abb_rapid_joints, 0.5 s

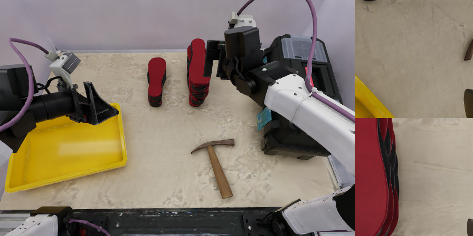R joints 26 92 76 -17 24 15, 442 -159 232, 86 -3 -50, -5 -100 -2, 90. L joints -1 63 54 -28 37 -4, 296 195 227, 61 -62 -50, -45 -78 43, 90. Camera 0 -7 694, 49 -1 -87, -1 -100 0
T_ROB_R: MoveAbsJ [25.7,91.7,76.3,-16.9,23.7,15.4], vmax, fine, tool0;
T_ROB_R: g_MoveTo 89.8;
T_ROB_L: MoveAbsJ [-0.8,63.1,53.7,-28.3,37.5,-3.9], vmax, fine, tool0;
T_ROB_L: g_MoveTo 89.6;

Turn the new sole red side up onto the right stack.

T_ROB_R: MoveAbsJ [26.2,92.1,75.3,-16.3,23.9,15.4], vmax, fine, tool0;
T_ROB_R: g_MoveTo 90.4;
T_ROB_L: g_MoveTo 90.4;
